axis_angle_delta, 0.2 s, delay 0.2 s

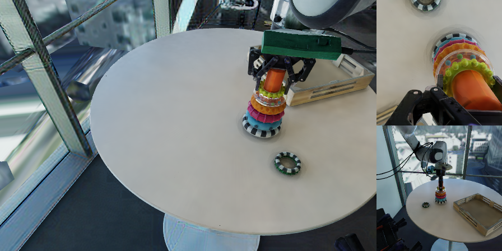R 624 73 134, 0 1 -100, 64 77 1, 65. Camera 276 494 524, 61 -33 -72, -47 -88 0

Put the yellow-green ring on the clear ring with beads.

position: 0.1 -0.1 0.0; rotation: 0.01 -0.97 -0.25 0.2; gripper: 3.1
